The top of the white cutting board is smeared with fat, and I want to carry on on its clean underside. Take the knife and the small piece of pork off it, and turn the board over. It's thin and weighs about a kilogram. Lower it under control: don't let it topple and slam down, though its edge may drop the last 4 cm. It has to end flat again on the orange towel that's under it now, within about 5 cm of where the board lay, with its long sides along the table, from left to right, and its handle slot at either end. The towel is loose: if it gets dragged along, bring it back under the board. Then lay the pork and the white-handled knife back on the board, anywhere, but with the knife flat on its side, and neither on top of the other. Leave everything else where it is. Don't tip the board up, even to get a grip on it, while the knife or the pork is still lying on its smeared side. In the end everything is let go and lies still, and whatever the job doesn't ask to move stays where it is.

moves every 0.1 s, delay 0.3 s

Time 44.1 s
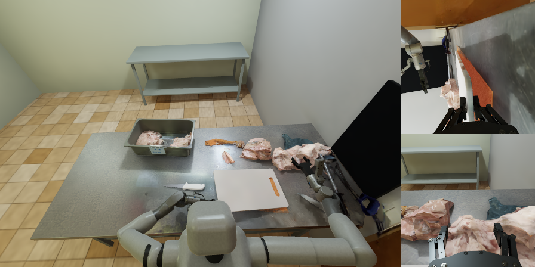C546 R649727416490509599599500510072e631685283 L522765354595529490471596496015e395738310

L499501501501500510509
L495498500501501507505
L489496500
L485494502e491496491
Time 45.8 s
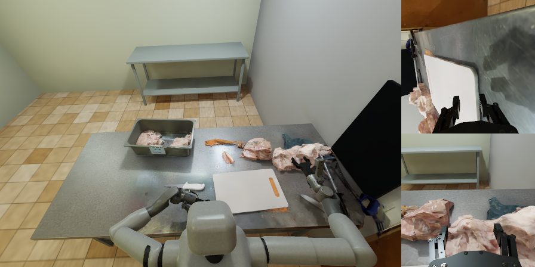C546 R649727416490509599599500510072e631685283 L510768353585551489449586496032e389729309

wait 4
R494502503 L496495500
R488504505498499499500 L492489501
R471508511495497499500 L484480503499499500500
R459509516493496499500 L478474505498498500500
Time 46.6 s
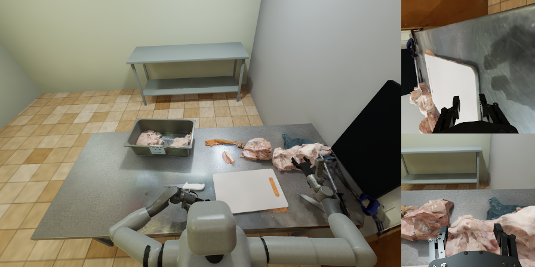C546 R648727416490509599600500510072e631685283 L509767353586550489449586495032e388728308

R443511521492494498500 L477481513493494502500
R437512523491493498500 L480490518487490504500
R432512525491492498500 L482498523483487505509
R433511525491493498500 L483501523482487505509
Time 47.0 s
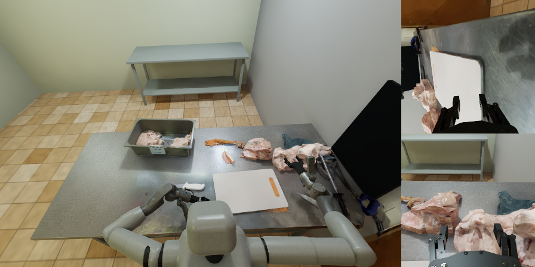C546 R634733421486521597599498514072e631687285 L502758355586549489450585488032e384723307

R432511525491493498500 L483502523482486505511
R432510525491493498500 L482502524481486505506
R432510526491493498500 L482502523481486505509
R432509526491493498500e485542542 L484502524481486505506
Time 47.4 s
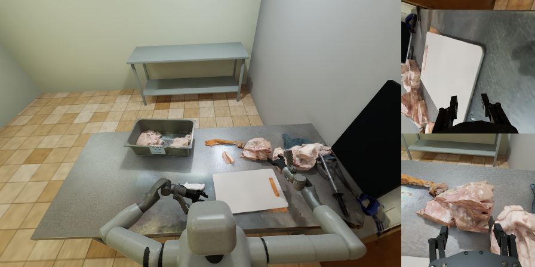C546 R607740429478537590597497524072e630696292 L495757364585551492451575456041e383719308

R433509526491493498500e479542546 L485501522481487505509e505503508
R434512526490494499500 L485501523481487505506e505503509
R434512526490494499500 L485499524481486504509
R433510526491493498500 L484500524481486504506
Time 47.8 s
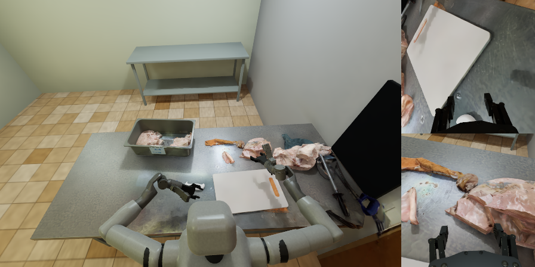C546 R580747438472551581594496534072e624709308 L487758373583555494458555428051e384717310

R435512525491493498500 L485500523481486504509
R435513525490493498500e452507552 L485500523481486504506
R448512520492495498500e459503540 L485500522481487504509
R459511515494497499500 L485501522481487504506
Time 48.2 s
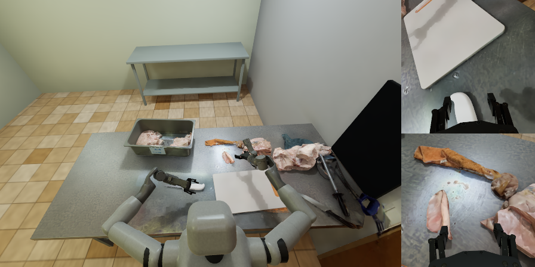C546 R554753446467564570590499543072e611718327 L479757383582557495474530408061e386717314

R482511508497499499500 L489503518485490504506e506490514
R493509503 L493506513489493503500e504489511
R501506501 L496509506495496502500
R500504500 L499510501
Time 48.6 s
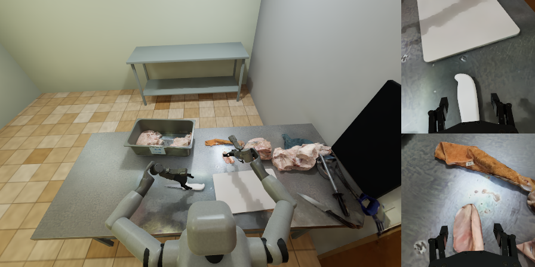C546 R537758451465571562588501548072e598719339 L473758391580559495490504401070e388716319

R499502500e502495501 L501507498
Re502495501 L501505497
R502500501 L500503498
L500503498
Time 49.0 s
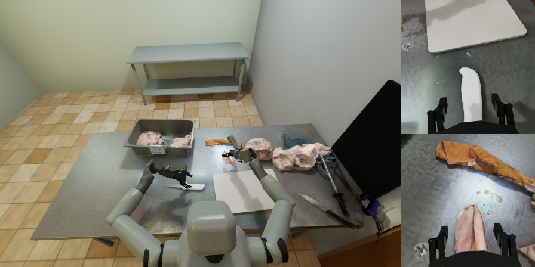C546 R537760451465571561588502548072e597719340 L472760393580560495494500400072e389714321

L500503498
L500503498
L500502498
hold
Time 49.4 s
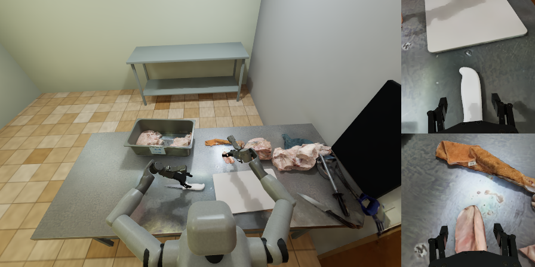C546 R538759452466571562588501548072e597718340 L472760393580560495494500400072e389714321

hold
hold
hold
R501504500 L500505500
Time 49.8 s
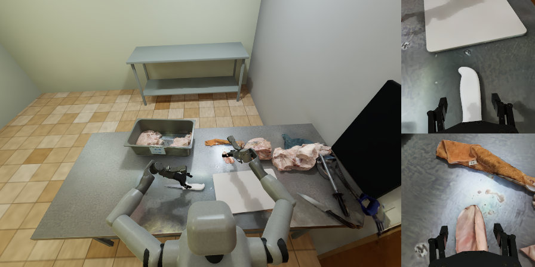C546 R538760452466571562588501548072e597718340 L472760392580560495494500400072e389714321

R500510500 L500510501
R500520499 L499519502500499500500
R499528498 L499525502500498500500
R499528498 L499525501
R499524498 L500521500e501500502
R499518498 L501515501e501497502
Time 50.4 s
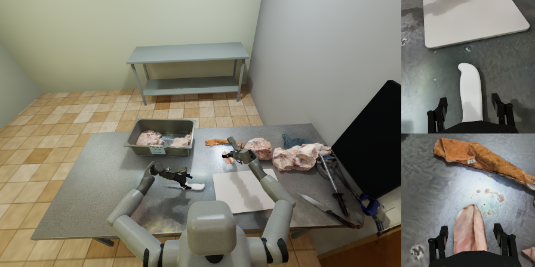C546 R538765452466570562588501547072e597719339 L471767393579561496495500400072e389716321

R498514498 L500511501
R499508498499499500460 L501504502500499500460
R499504499500499500460 L501501501500499499460
R499502500500500500460 L501500501500500499460
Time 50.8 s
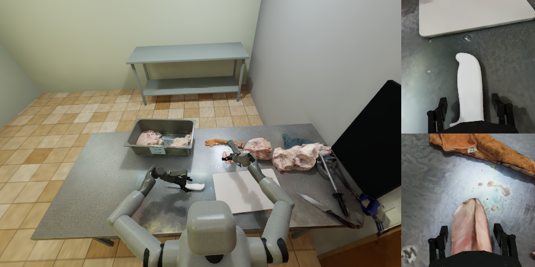C546 R538772452466571562588501547072e596721339 L471774393579561496496499400072e389716321

R500501500500500500460 L501499501500500500460
R500501499500500500460 L501499501500500500460
R500501499500500500460 L501500501500500500460
L501500501
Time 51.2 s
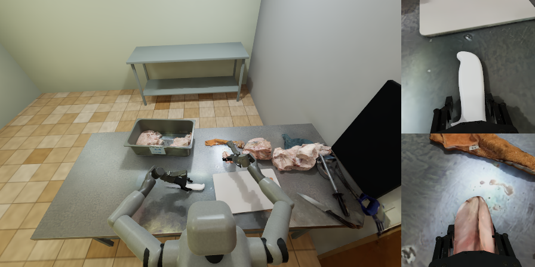C546 R537773452465571562588501548051e596722339 L471774393580560496496499400054e390717321

L500499501
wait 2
R500496500 L500494500
R500490500 L500488500
R501476500 L501474500
R502462501 L502463501
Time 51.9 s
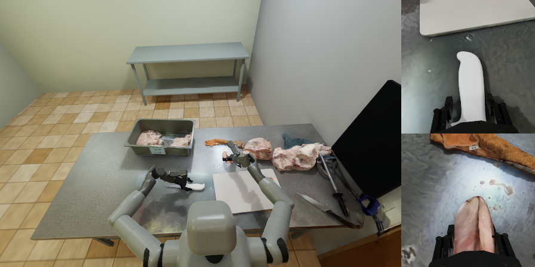C546 R537773452465571562588501548051e596721339 L471774393579561496496499400054e389716321

R510460494 L516464498
R518467485502499500490 L529472494
R533482470501498500490 L549484488501499499490
R541492459501497500490 L562492485
